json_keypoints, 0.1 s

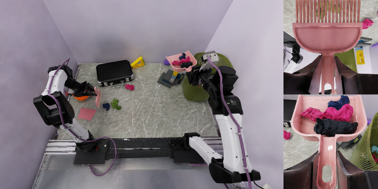R 292 -259 391, 94 25 -22, 27 -96 6, 26. L 300 293 177, 2 -49 -87, 100 -1 3, 22. Camera -122 7 858, 52 -3 -86, -2 -100 2
{"right": {"points": [178.6, -289.2, 417.0, 285.4, -236.7, 389.3, 297.9, -281.2, 392.1]}, "left": {"points": [297.5, 352.3, 281.1, 321.1, 293.0, 177.3, 279.1, 293.6, 175.9]}}

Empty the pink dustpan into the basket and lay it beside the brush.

{"right": {"points": [181.9, -317.5, 443.0, 297.1, -290.3, 421.0, 300.3, -310.0, 422.3]}, "left": {"points": [293.1, 352.6, 281.4, 304.1, 296.3, 175.5, 284.1, 296.6, 175.2]}}
